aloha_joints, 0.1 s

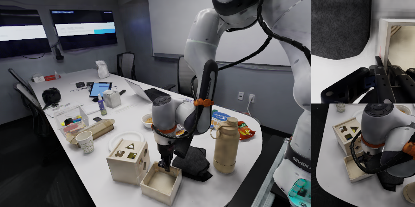R joints -15 40 28 -135 -68 161 51, 405 183 41, 0 0 -100, -37 93 0, 7. Camera 32 516 603, 71 -57 -42, -66 -75 -10
[-0.270, 0.700, 0.495, -2.358, -1.195, 2.808, 0.895, 0.08]

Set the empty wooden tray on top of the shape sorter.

[-0.302, 0.662, 0.533, -2.385, -1.150, 2.793, 0.857, 0.00]
